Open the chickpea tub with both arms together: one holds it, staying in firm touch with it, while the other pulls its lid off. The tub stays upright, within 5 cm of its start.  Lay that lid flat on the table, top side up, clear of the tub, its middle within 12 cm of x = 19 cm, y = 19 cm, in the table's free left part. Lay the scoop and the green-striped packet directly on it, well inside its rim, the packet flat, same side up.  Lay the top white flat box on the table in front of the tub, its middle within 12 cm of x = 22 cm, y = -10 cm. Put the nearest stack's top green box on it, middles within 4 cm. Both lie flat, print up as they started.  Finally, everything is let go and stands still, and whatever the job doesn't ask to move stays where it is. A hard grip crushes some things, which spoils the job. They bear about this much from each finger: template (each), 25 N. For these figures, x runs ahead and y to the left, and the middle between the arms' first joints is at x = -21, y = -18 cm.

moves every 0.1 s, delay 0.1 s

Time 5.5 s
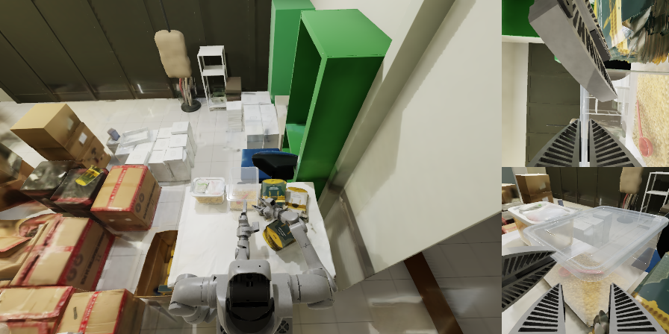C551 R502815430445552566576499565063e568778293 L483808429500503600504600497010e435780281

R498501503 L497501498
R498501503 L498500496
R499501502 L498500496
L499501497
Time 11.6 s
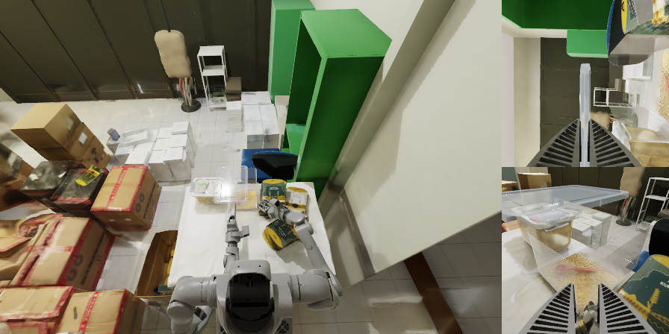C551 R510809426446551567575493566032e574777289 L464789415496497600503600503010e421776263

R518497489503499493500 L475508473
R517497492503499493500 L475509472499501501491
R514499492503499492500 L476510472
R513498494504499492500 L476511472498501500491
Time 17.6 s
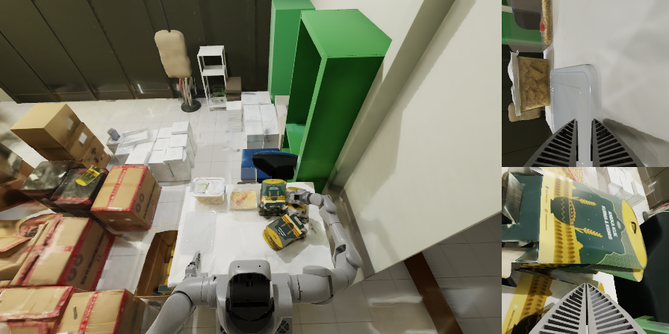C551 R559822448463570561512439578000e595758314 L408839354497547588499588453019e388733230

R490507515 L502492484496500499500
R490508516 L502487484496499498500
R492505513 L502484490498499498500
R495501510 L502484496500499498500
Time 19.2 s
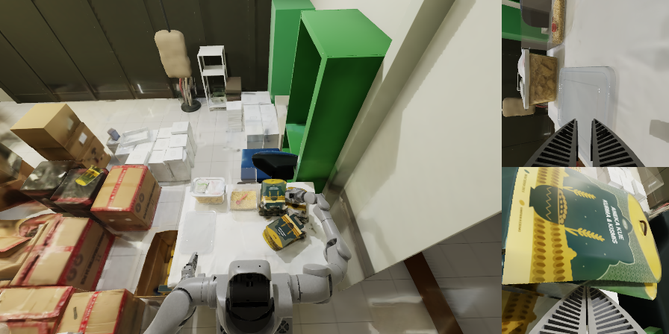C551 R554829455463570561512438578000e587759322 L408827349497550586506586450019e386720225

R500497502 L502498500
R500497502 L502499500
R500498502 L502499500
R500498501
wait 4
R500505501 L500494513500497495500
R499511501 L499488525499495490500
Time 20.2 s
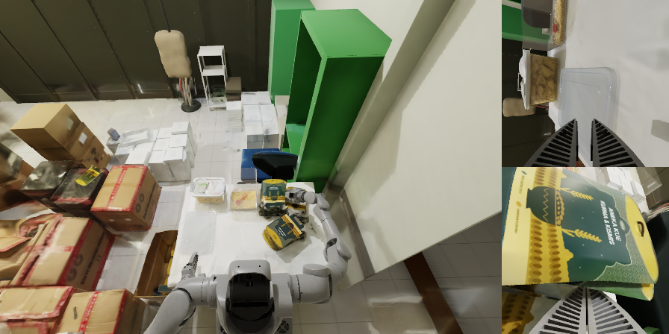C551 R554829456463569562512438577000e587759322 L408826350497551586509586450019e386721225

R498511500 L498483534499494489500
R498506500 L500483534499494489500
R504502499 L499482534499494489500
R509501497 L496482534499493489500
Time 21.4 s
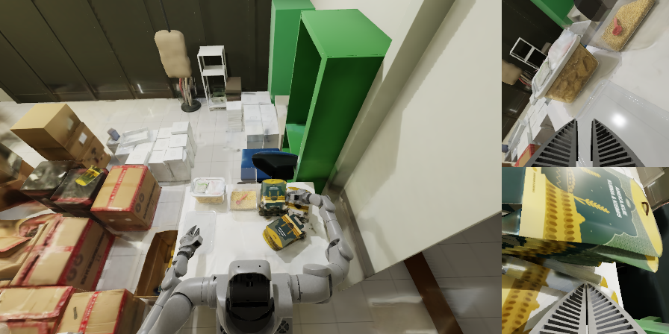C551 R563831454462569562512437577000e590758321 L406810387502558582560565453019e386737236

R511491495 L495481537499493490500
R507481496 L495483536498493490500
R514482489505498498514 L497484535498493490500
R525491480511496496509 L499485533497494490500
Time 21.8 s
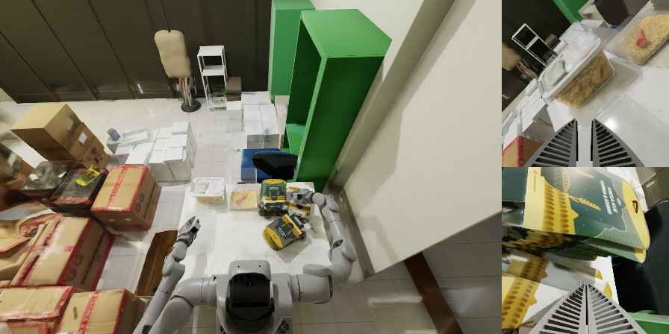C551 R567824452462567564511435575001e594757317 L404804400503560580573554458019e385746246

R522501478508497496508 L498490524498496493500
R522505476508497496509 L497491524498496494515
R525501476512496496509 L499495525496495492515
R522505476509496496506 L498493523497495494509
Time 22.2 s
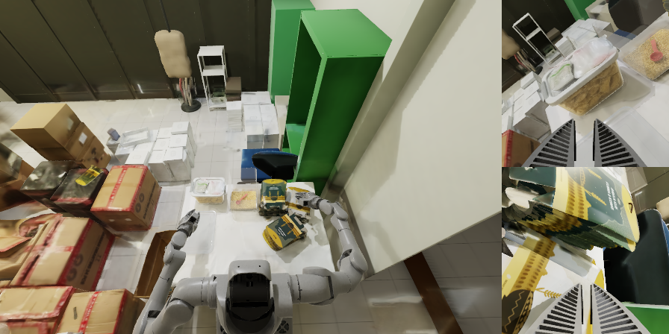C551 R576823446463559571505424565013e601756307 L404802407504562578580545460028e385752257

R522506475508496496511 L497492524497495494513
R527501476512496496510 L498494525495495493512
R524505477509497496507 L497493523496496494507
R523506476508497496511 L497492524496496494500
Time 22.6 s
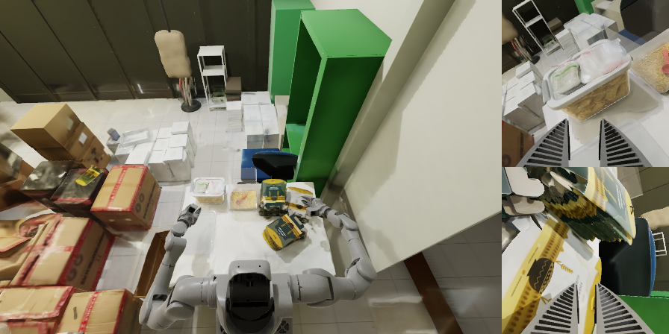C551 R584822438461549578497415552023e606754297 L403800416505566575586536463042e384755272

R527501476512496496511 L498496526495495493500
R524504478509497497507 L498494523496496495500
R524504478509498497500 L498493523496496494515
R528500478512497496500 L498496525494495493515
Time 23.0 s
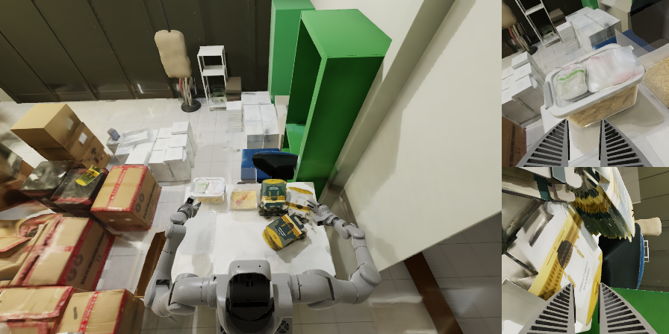C551 R593822430459539583491408539033e608753292 L402800424506570571590526466046e384755286

R525502480509497497500 L497496522495495495509
R514514487504499498511 L498493525495495494515
R507519495503500499511 L496496528493494493514
R503524497501500500507 L490494534491492492509e481447548
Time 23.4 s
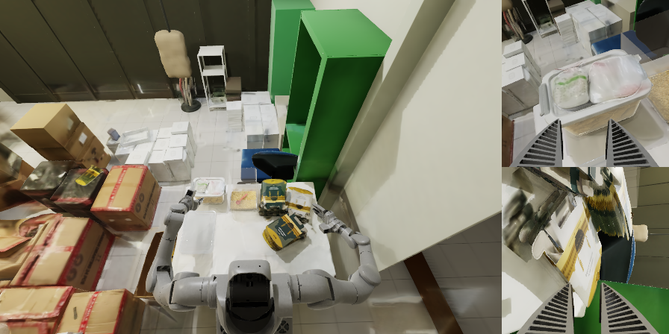C551 R601826423458531585485405528039e607754292 L404800432509574567594516469065e383750299

R503522501 L485490539491491492500e490449553
R496516505 L483485544492491492500e499455554
R491510508 L485481546494492492500
R486506506 L493485541496494493517
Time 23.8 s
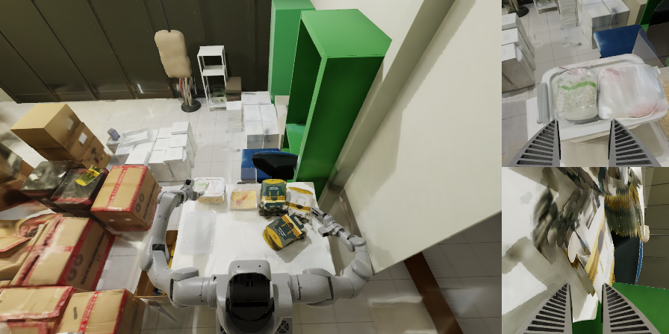C551 R600834423458531585486405527042e602758298 L401802444512582556597501477069e380734317

R487503505 L498489535498495495517
R488501503 L499492528499497497510
R491502502 L501495522499498498500e505474521
R493502502 L499495519e503475516
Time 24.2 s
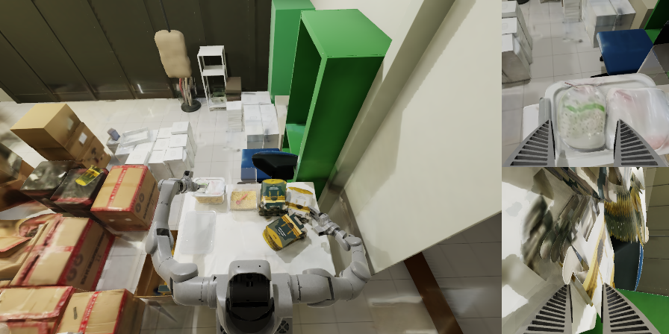C551 R594835425457531585486405527042e601760296 L402803456515584552598493482085e384725330

R496501502 L494491517
R497500502 L497493513501499499500
R498500501 L500497509
R498500501 L499498508
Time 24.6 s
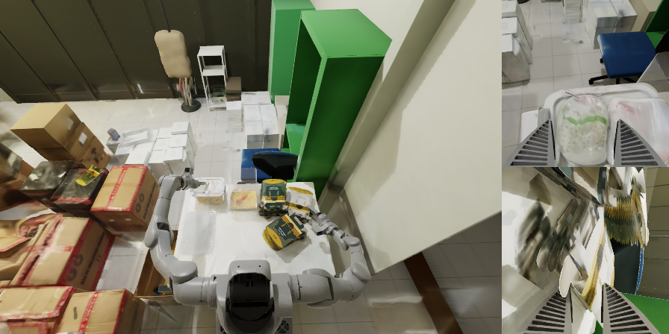C551 R592835425457531585486405527042e601760295 L401801460515583553598493484085e386720334

R499501501 L499498508e503487508
R499501501 L499499507499500500500e503486508
R499500502 L496494509
R499500501 L497495508
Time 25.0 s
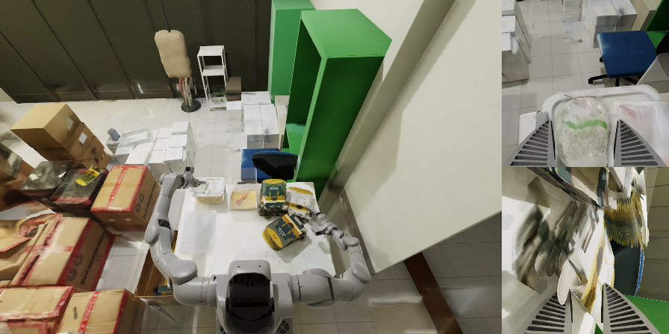C551 R591835425457531585485405527042e601760295 L401802463515584552598492484085e387717337

L500497504
L499498502
R502500501 L499499501
R502500501 L498499500
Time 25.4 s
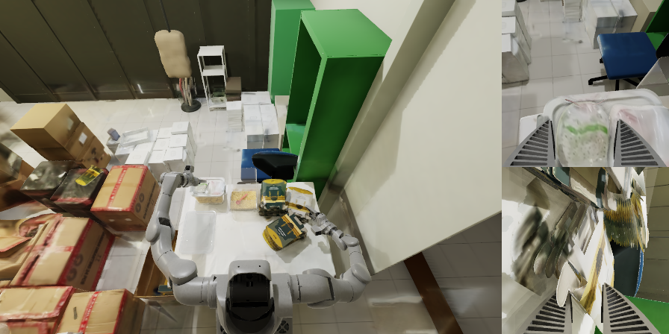C551 R591835425457531585486405527042e601760294 L401801464516584552598492484085e388716338

L498499500
L498499500
hold
hold
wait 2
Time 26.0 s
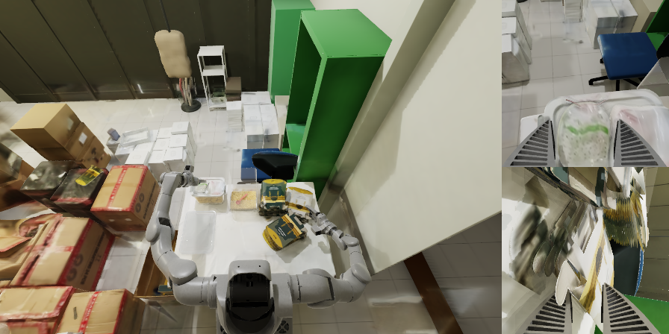C551 R591835426458531585486405527042e601760294 L401801464515584553598492484085e388715338

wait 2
R500494499502500501493 L500502501
R501488498504500502493 L500503502
R500485498505500502486 L501505502
R500485498504500502491 L502505503
R499485498504499502486 L502506503
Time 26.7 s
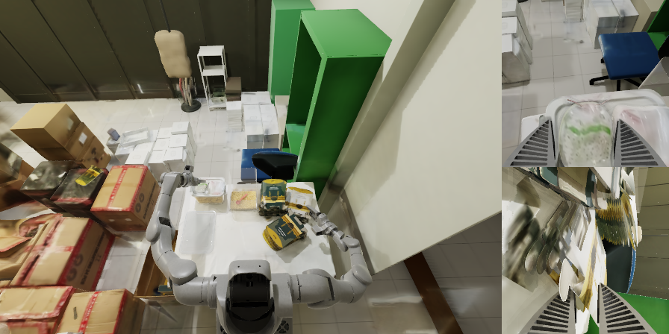C551 R591831425458526587488403523028e602760293 L400802464515584552598492484085e388715339

R499484497505499502491 L502505503500501499500e501493502
R499491497503499502489 L502504503e500492502
R498498498500499501494 L499500504
R498500499 L501501504
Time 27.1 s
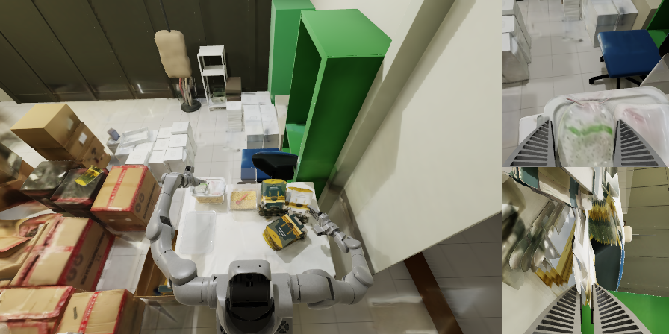C551 R592826425457520588491402518013e602760291 L400805465515584552598493483085e389714340

R497500500 L502504502
R508494499501500500500 L503504503500501499500
R518488498 L502505503
R520477497502502501500 L501504503
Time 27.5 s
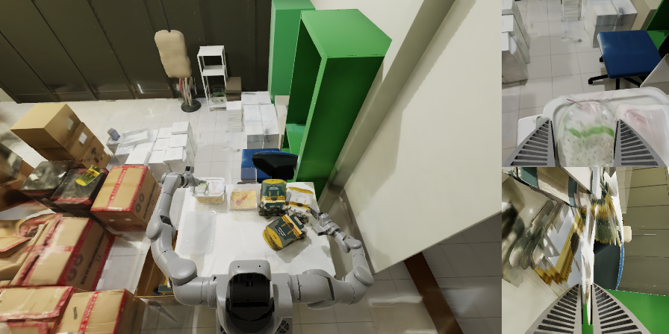C551 R594825424457520588491402518011e603759291 L400806466516584552598492483085e390713341

R514468498503503501500 L502504503
R507475494 L502503502
R502483491500501500500 L502502502
R501483494 L501502502501501500500
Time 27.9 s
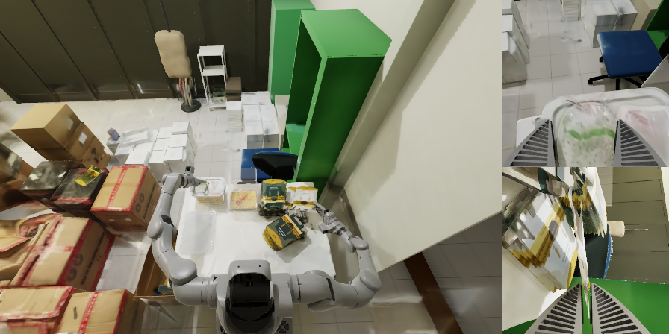C551 R599813424460516590494401515011e608754286 L400807467516584552598492483085e390713341

R499487494500501500500 L501502501
R499489495 L501502500e500495502
R498493495500500500500 L500504499e501494503
R499494497 L499497503
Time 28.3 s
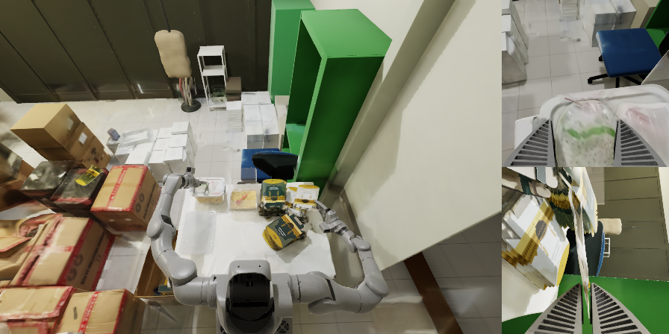C551 R600807423461515591494401514011e611750280 L400809467517584552598492481085e390713342

R500494499501501500500 L500498503
R500494499
R499496498 L501502500
R499495498
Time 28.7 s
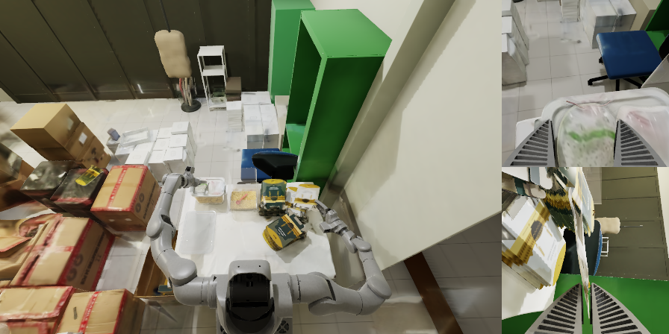C551 R600804423462514591495401513011e612749278 L400808467517583553598492482085e390712342

R500494499
R500496499
hold
Re498503498
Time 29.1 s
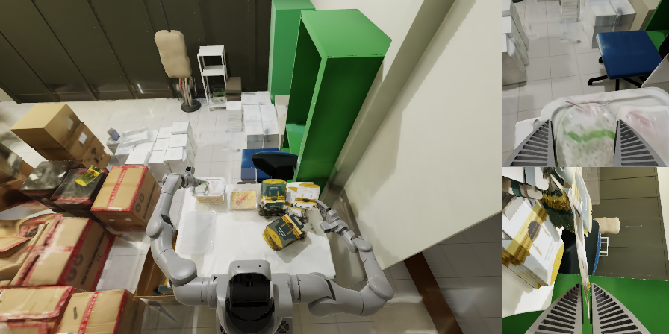C551 R600802422462514591495401513011e612748277 L400808467517583553598492481085e390712342

Re497504499
R497502499
hold
hold
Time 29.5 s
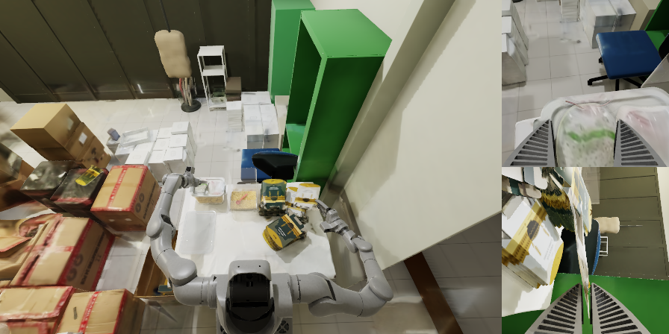C551 R600802422462514591495401513011e612748277 L400808467517583553598492482085e390712342

hold
hold
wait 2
R489497491503503501500 L500502500
R477495482504506502500 L501503500
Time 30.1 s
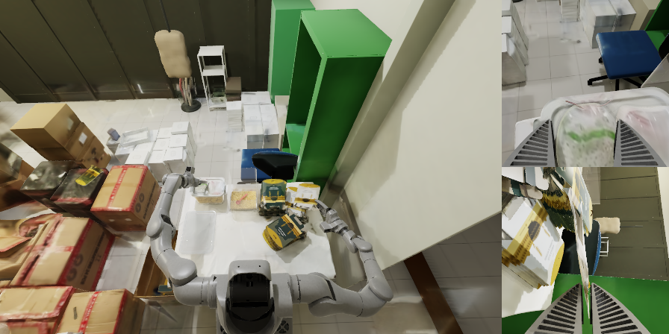C551 R599801422463513592494401512011e612748275 L400808467517583553598492482085e390712342

R470502472503508503500 L501504500
R480507477501506502500 L502504499
R480507480501504502500 L502505498
R477500481502505502500 L503505499
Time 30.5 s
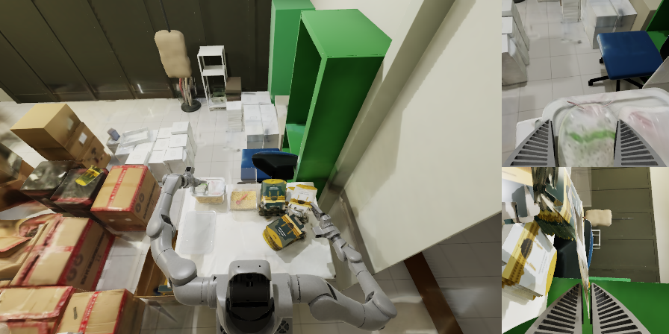C551 R588800414470507595498400507011e609748260 L400809467517583553598492482085e391712342

R471498479503505502500 L503505499
R481501484501504501500 L503505499
R480503486 L502506498
R472503485500501501500 L502506498
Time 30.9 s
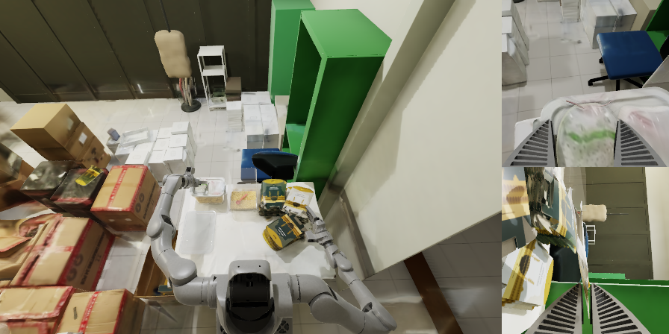C551 R580798409474504597500400504011e605750252 L400809468517583553598492482085e391713342

R466503483501501501500 L502507498
R478503488 L502505499
R479503490 L501506499
R472504488 L501506499
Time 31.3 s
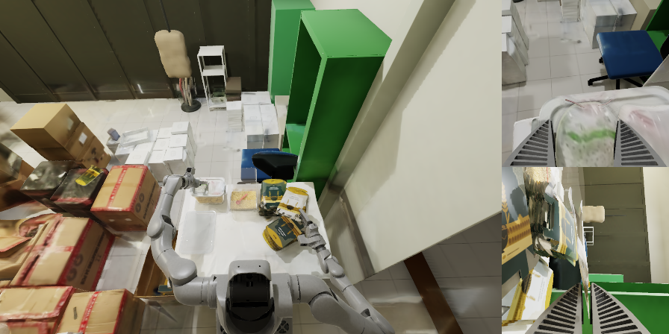C551 R569798404475503597500400503011e602750247 L400811468517583553598492482085e391713342

R466504486 L501506499
R478503490500500501500 L501505498
R478502491 L501506498
R471502488500499500500 L501506498
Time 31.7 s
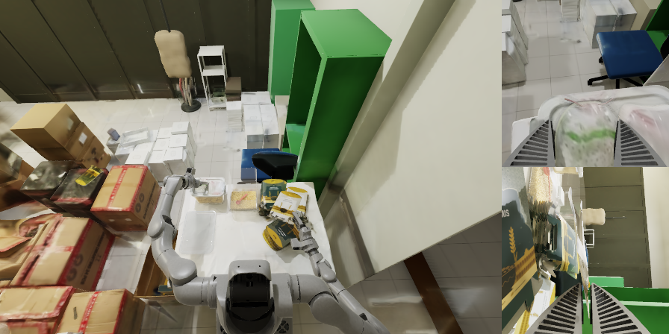C551 R558800399474503597501400503011e598752244 L400812468517583553598491482085e391713342

R466502487 L500506499
R479502491 L500506499
R478501492 L501505498499500501508
R471501490500500500500 L501505498499500501508
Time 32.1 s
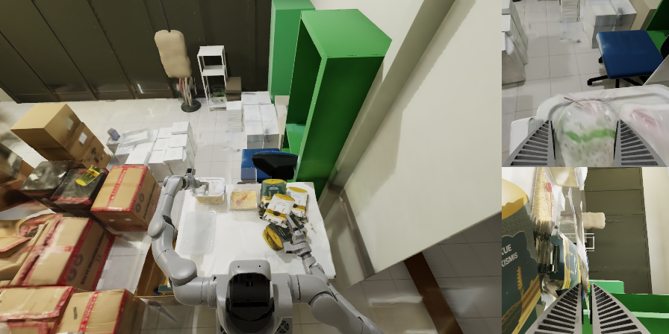C551 R546801394473503596500400503011e594753240 L401813468517583553598491482088e392714342

R466500489 L502506498499500501505
R479499493 L501505497
R479499493500500500500 L500504497
R472501490 L500504497
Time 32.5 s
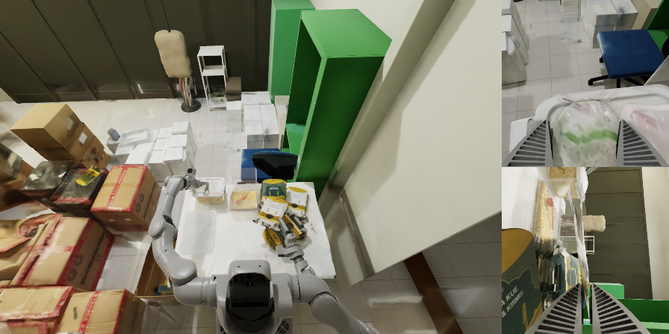C551 R534801390472503596500400503011e590755238 L401813468516583553598492482092e392714343

R466501489500499501500 L500504497
R479500494 L500504497
R479499494 L500503497
R471500490 L500502498
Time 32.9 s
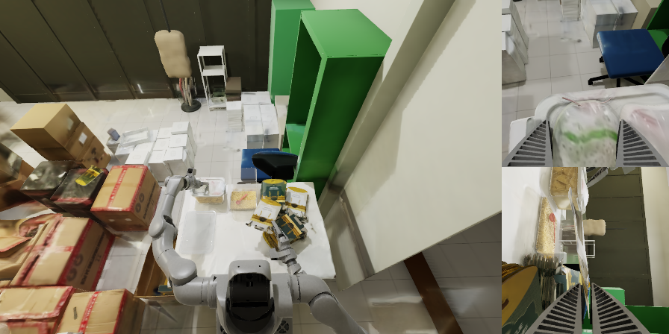C551 R524801386471503596500400503011e586756236 L401813468516583553598492482092e392714343

R467500489500499500500 L500502499
R480500494
R479500494
R471501490
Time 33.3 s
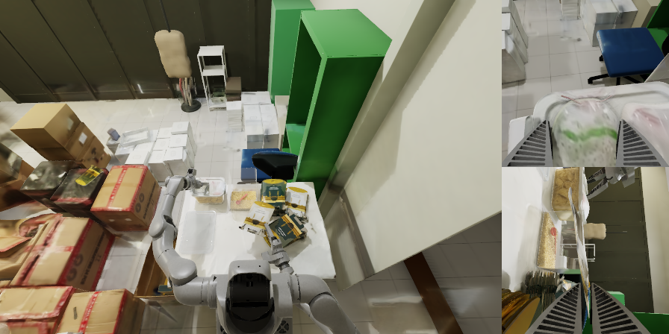C551 R513801382469503595500400503011e581758234 L401814467516584552598492482092e392714343

R467502488
R479502493
R479506495499500501500
R472510492
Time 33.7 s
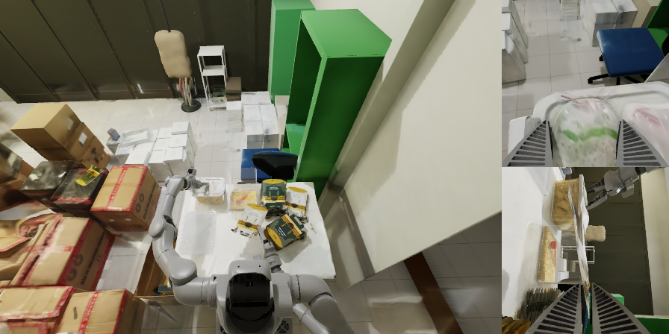C551 R501802377469503595500400503011e573760232 L401814467516584552598492482092e392714343

R467512490
R480508495500500500500
R484515499499500499500
R481524499
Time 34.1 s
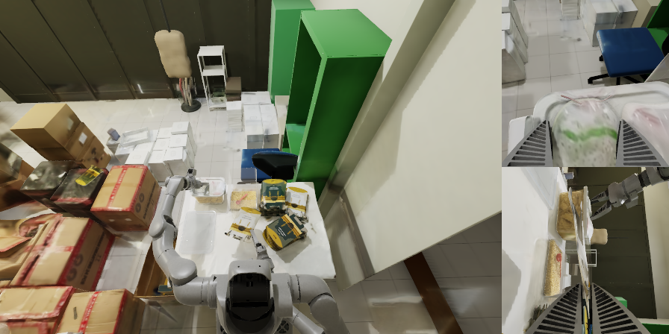C551 R492806374468504595500400505011e567762232 L401814467516584552598492482092e392714343

R478530499498500500500
R486519501
R488519502499500500500
R487526502498500499500
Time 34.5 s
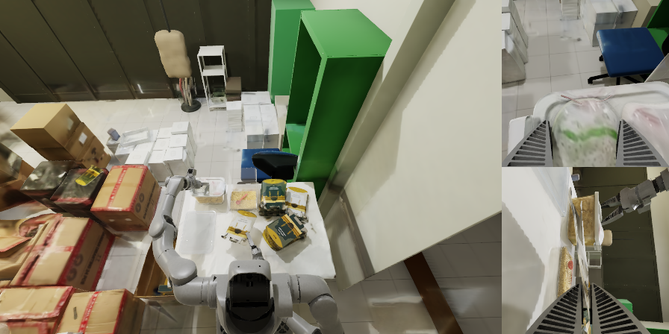C551 R485817374468507595499400507011e559765235 L401814467516584552598492482092e392714343

R487528502
R491517502
R494515501498500500500
R495515500
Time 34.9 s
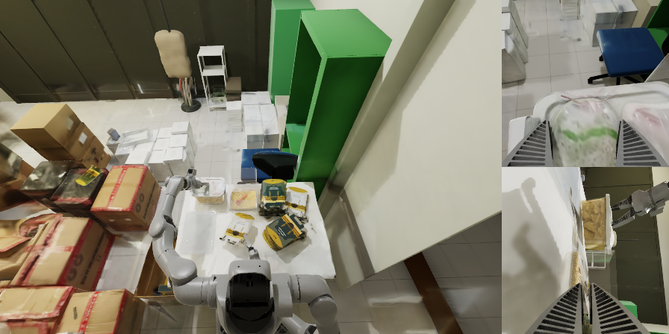C551 R482825375468509594498400509011e555767237 L401814467516584552598492482092e392714343

R494516500
R494512500499500500500
R495507500
R497506499
